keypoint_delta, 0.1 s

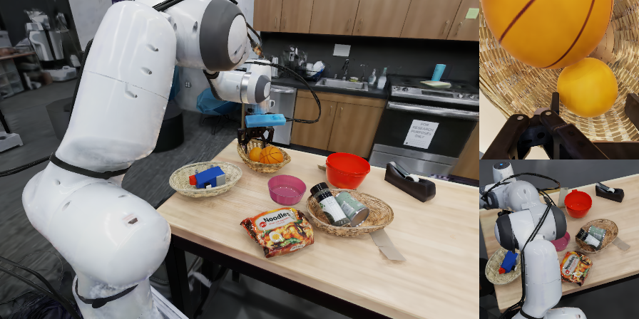R 68 458 876, 0 100 -1, -98 0 -20, 69. Camera 497, 1 49 87, 100 -2 0

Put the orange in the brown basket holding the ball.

R499488501495500498504499500
